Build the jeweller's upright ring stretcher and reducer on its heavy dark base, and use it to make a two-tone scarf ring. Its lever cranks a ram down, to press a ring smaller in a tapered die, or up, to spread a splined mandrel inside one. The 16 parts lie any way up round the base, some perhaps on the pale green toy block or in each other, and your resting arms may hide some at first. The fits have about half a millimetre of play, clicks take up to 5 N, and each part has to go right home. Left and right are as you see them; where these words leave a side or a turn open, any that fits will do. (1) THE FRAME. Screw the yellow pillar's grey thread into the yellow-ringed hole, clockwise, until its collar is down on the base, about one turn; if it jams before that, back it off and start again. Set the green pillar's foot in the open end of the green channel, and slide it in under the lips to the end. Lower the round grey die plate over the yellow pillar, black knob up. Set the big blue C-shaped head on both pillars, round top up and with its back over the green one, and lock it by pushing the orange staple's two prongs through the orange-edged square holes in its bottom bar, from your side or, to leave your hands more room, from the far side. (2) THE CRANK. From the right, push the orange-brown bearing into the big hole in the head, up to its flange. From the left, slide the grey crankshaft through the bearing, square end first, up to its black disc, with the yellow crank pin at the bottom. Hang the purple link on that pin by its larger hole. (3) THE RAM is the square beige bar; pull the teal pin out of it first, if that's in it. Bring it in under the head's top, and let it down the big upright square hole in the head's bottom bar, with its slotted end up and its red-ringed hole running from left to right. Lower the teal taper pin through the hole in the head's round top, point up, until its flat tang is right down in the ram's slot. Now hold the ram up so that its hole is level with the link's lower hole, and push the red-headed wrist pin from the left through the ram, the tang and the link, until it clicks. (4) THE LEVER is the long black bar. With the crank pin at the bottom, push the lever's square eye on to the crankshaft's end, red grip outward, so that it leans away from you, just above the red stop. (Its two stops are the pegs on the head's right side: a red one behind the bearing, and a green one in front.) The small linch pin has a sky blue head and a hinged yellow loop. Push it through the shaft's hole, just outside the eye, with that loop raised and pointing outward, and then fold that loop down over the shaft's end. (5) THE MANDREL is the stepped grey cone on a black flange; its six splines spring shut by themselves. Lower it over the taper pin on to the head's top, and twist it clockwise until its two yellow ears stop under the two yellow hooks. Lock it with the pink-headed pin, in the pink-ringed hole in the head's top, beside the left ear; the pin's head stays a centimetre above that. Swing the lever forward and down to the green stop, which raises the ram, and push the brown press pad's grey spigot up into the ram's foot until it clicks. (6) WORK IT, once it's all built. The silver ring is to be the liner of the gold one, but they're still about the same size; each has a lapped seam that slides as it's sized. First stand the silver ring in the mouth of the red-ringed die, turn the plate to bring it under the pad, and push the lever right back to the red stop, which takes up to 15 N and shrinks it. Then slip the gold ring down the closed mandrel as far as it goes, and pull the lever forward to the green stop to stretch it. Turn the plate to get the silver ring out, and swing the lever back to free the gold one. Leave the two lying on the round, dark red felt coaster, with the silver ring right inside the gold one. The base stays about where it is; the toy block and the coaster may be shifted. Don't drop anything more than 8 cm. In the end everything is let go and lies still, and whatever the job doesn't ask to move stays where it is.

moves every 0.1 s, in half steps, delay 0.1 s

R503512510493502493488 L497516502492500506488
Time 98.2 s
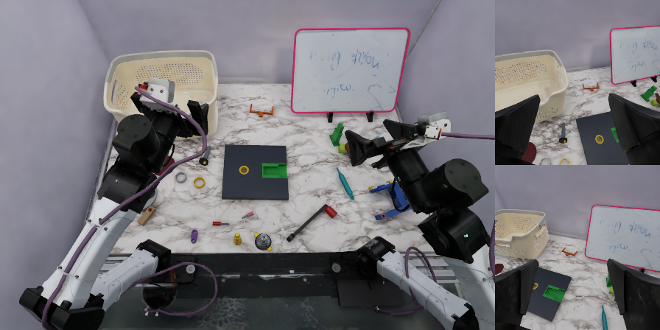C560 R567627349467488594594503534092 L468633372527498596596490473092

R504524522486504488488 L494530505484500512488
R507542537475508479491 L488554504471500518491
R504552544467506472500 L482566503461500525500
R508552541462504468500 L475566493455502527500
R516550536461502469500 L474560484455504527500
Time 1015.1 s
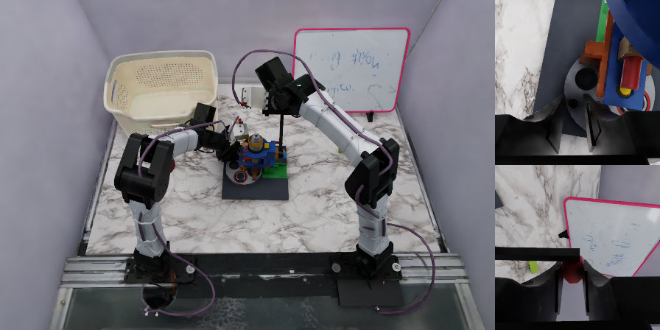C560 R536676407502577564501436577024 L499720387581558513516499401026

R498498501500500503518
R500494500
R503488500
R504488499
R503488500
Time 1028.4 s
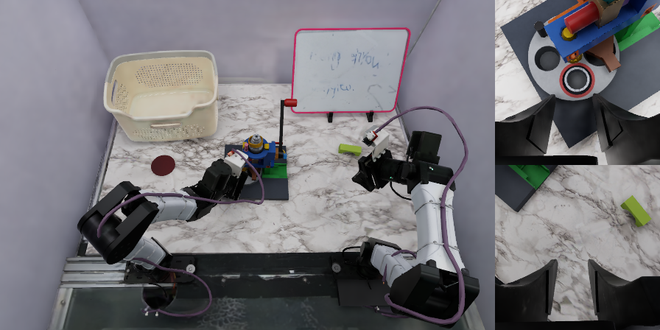C560 R583691354451567557576500565042 L495722365543555571585502447051

L499496498498500501495
L500496500498500501495
L500496500498500501495
L500496500498500501495
L500496500500500500495
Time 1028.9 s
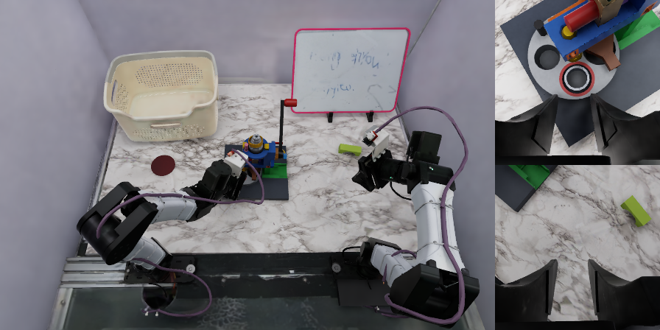C560 R583691354451567557576500565042 L494722364543556571585502447043

L501494502500500500495
L501494502500500500495
L502494503500500500495
L502492503502500499495
L505490506503500498495
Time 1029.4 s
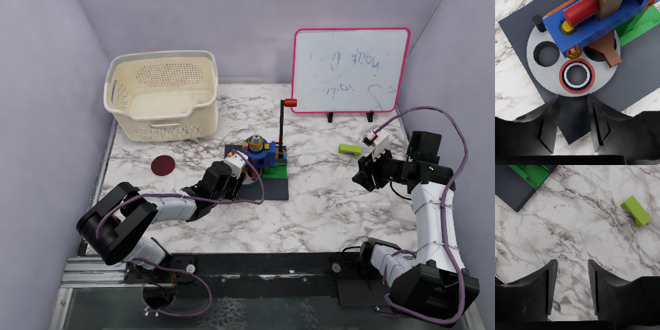C560 R583691354451567557576500565042 L494723364543557570585502447035

L505490506503500498495
L505490506503500498495
L505490506503500498495
L505490506
L505492506
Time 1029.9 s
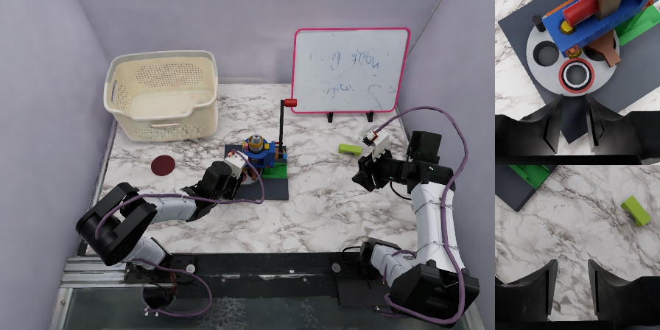C560 R583691354451567557576500565042 L494723363543557570585502447028

L505492506
L505492506
L505492506
L505492506
L503492505
L503492505
L503492505
L503492505
L503494505
L503494505
L503494505
L503494505
L503494505
L503494505
L503494505
L503494505
L503494505502500499523
L503494505503500498523
L501496504502500499517
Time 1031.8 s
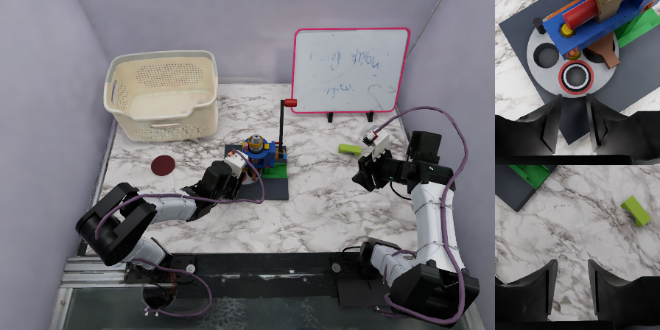C560 R583691354451567557576500565042 L496719366545552572585501447050

L485522486493500507500
L476528466487502509500
L477516458489504508500
L475502451491506504500
L476498446492508503500
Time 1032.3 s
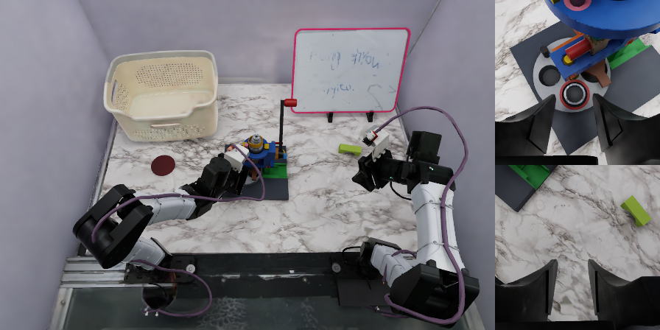C560 R583691354451567557576500565042 L497712367548545575585499447051

L474522447487508507500
L476544453482508513500
L480562458479506515500
L481566460479506515500
L484562460481506514500
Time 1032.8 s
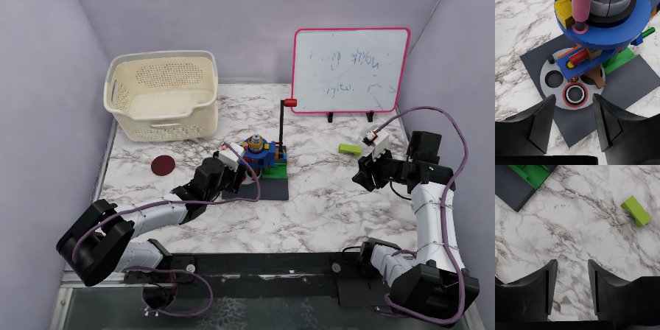C560 R583691354451567557576500565042 L496707366549542576584498446051

L483560463481506514500
L484554467482506513500
L489536478487504509500
L495518486494502505500
L498508494
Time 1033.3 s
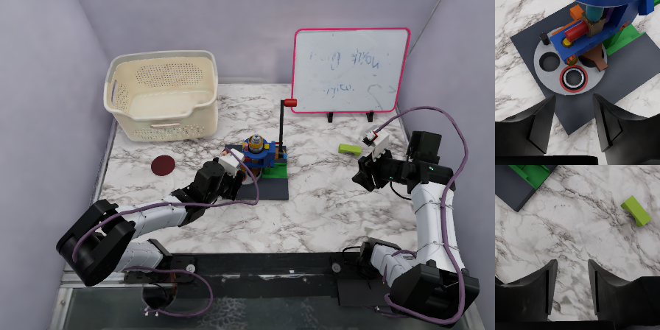C560 R583691354451567557576500565042 L494714361548551572583499445051

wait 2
L502496503
L502496503
L501496502
L502496503
L502496503
L500496503
L500498503
L500498503
L505488506509492499500
L507478507515484497500
L509480509516482496500
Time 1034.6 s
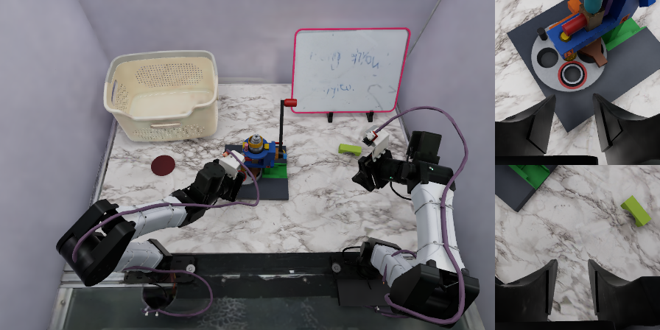C560 R583691354451567557576500565042 L495714360548550572583500444051

L503484510515480494500
L495492513513480493500
L494494512513480493500
L495494511511480492500
L500492507511482492500
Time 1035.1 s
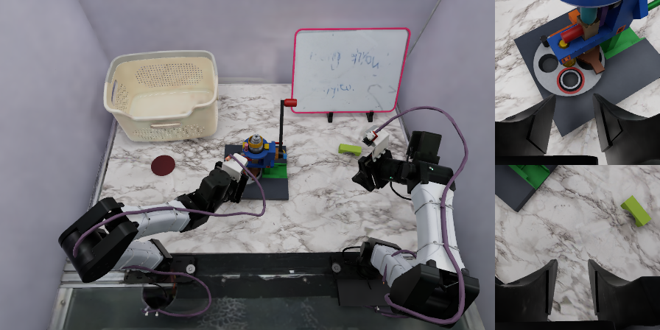C560 R583691354451567557576500565042 L496713360543544579587503450051

L500492510513482491500
L500492510513482491500
L496498508513482491500
L494500505512482489500
L491502504511482487500
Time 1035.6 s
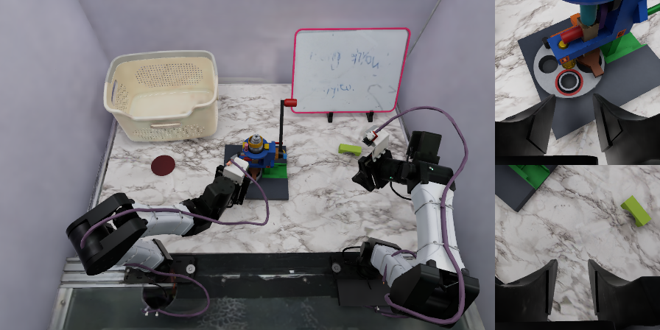C560 R583691354451567557576500565042 L497714360539538584590504456051

L491502504511482487500
L492500503512482486500
L494500502512482486500
L494500502512482486500
L492498503514482485500
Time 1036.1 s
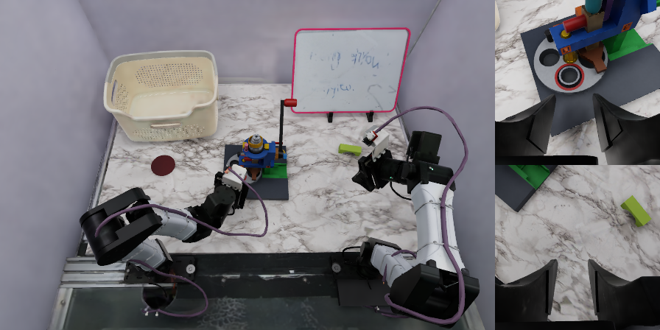C560 R583691354451567557576500565042 L496718359535533588592503462051

L492492506511484487500
L493488507509488489500
L495482511507490490500
L496486508504492492500
L495494503501494494500
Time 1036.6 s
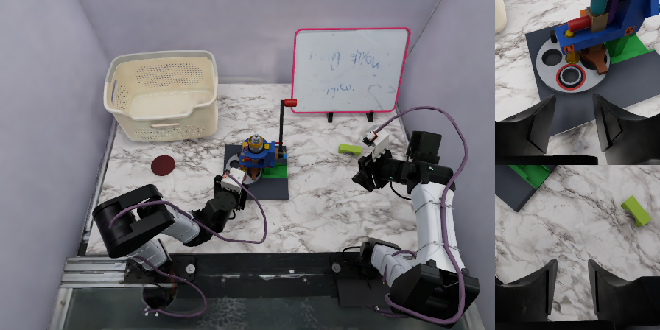C560 R583691354451567557576500565042 L496717359533527590594501466051

L494498502500494497500
L495498503
L497498502
hold
hold
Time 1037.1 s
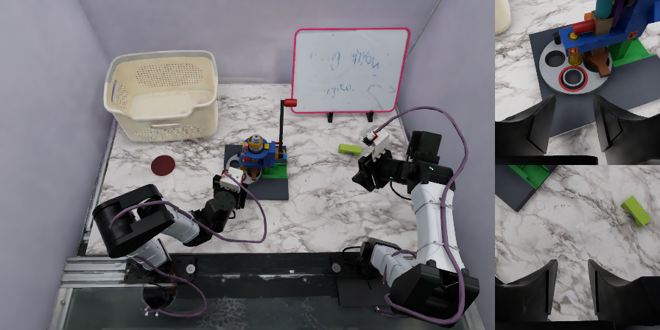C560 R583691354451567557576500565042 L495717359531527591595500468051

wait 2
L503502510
L504504522
L507506530499500498500
L511504536
L520494542
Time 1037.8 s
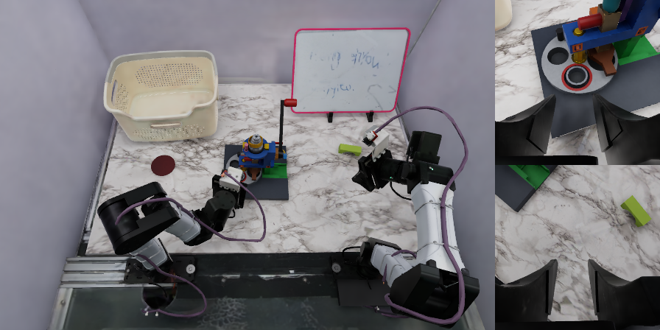C560 R583691354451567557576500565042 L493720361528529591595501470051

L529486543503504493500
L528484536503506493500
L526484533504506495500
L524488530502506496500
L522490531503506498500
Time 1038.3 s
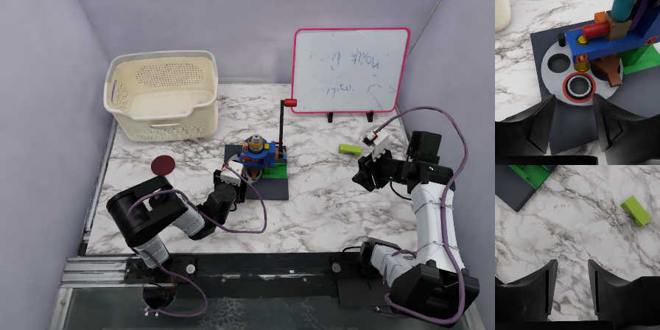C560 R583691354451567557576500565042 L495721366528529591596499471051

L521488526503506498500
L521490522503506498500
L517494517504506499500
L516500516504506499500
L515504514
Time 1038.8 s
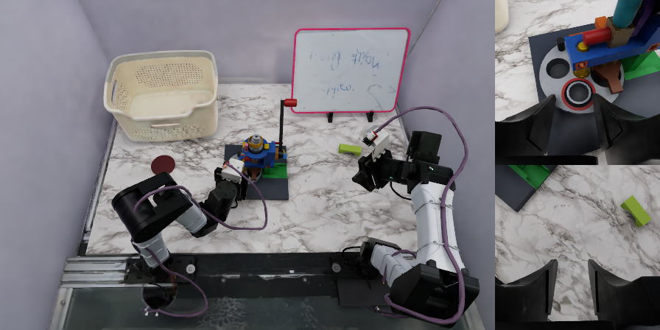C560 R583691354451567557576500565042 L496721368529528592596498471051

L513504511
L510504510
L509504509
L507504507498504504500
L507504507498504504500
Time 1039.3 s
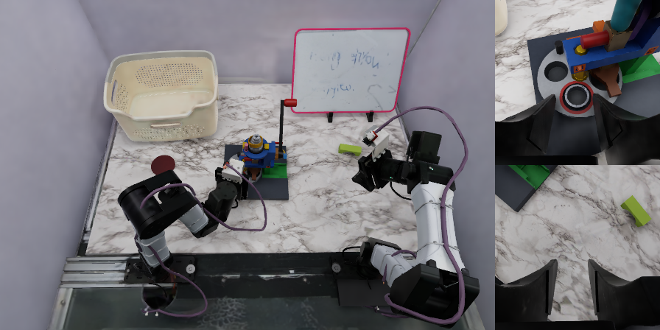C560 R583691354451567557576500565042 L497721368529526592595497470051

L507504507498504504500
L507504507498504504500
L506504505
L504504502
L500504500
L499504498
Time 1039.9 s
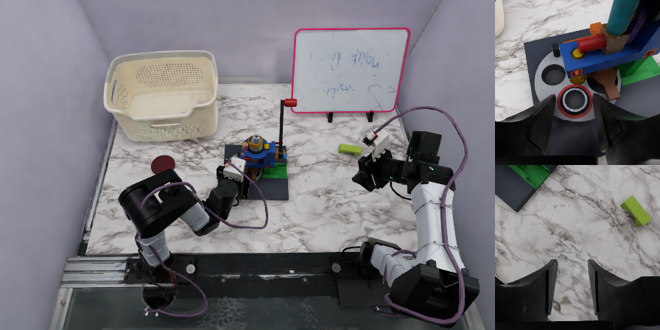C560 R583691354451567557576500565042 L498721369531527591595498469051

L499504498
L499504498
L499504498
L499504498
L499504498
hold
L499504498
L499504498498500501495
L499504498498500501495
L499504498498500501495
L500502497500500500495
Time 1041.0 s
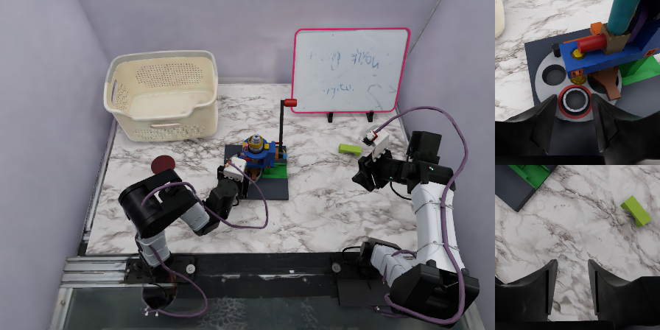C560 R583691354451567557576500565042 L497721370530527591595499469046

L500502497500500500495
L500502497500500500495
L502502496499502498495
L502502496499502498495
L503502498499502498495
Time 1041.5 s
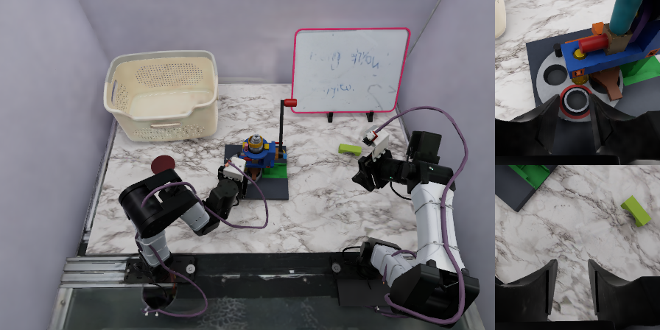C560 R583691354451567557576500565042 L497721370530527592595499469038

L502502496499502498495
L500502497499502498495
L500502497498500501495
L499502498498500501495
L499502498498500501495
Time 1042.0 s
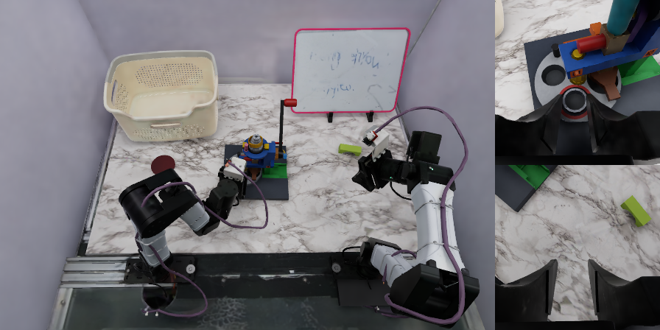C560 R583691354451567557576500565042 L498721370531527591595498469033

L497502500498500501495
L499502498498500501508
hold
hold
hold
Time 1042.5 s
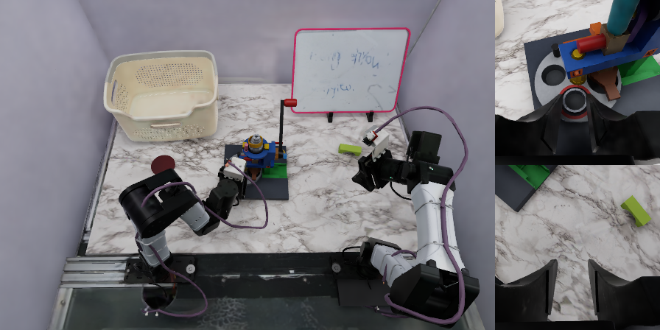C560 R583691354451567557576500565042 L498721370531527591595498469033

hold
L499478498
L499454498
L499454498
L500464503
L501478509505498497500
L507474513508496494500
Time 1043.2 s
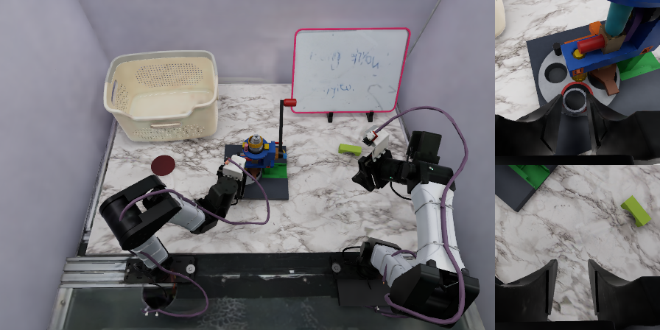C560 R583691354451567557576500565042 L496719368531532589595500467033

L508472514510496493500
L508472514510496493500
L508474514510496493500
L507474513510498493500
L507474513510498493500
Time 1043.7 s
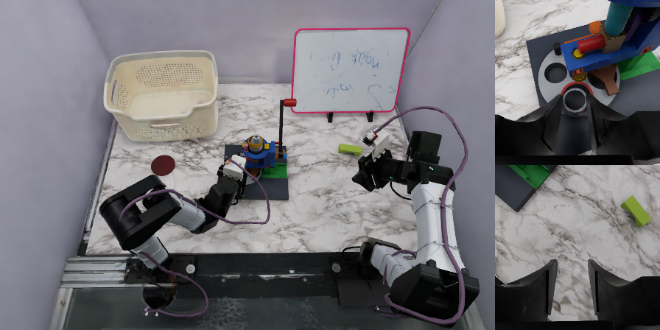C560 R583691354451567557576500565042 L497718368531532589595500467033

L505476511510498493500
L505478511508498494500
L503482508506498495500
L501490504
hold
